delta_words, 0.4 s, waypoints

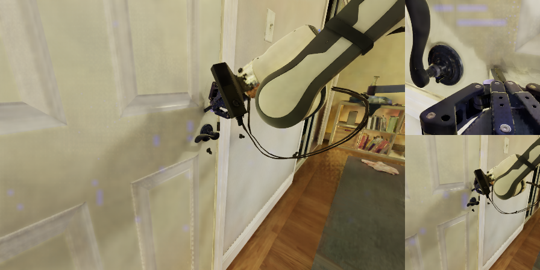R 21 97 578, -60 52 61, -37 -86 36, 0. Camera 314, 0 31 95, 100 0 0

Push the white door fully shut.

R left 3 down 2 away 5 tipnear 1 cw 1 open 1
